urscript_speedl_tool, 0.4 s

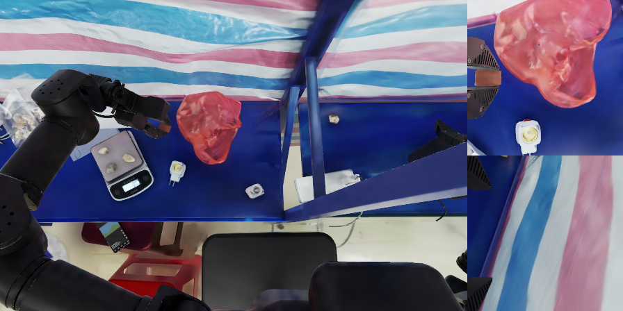R 596 793 311, -32 58 75, 92 2 38, 108. L -205 843 287, 28 96 5, -31 14 -94, 22. Camera 951, 0 97 23, 100 0 0

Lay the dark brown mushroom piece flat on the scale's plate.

speedl(in_tool([0.000, 0.000, 0.000, 0.00, 0.00, 0.00]), a=5) # right
rq_move(0) # right
speedl(in_tool([-0.217, 0.128, -0.065, 0.15, -0.07, -0.52]), a=5) # left
rq_move(208) # left
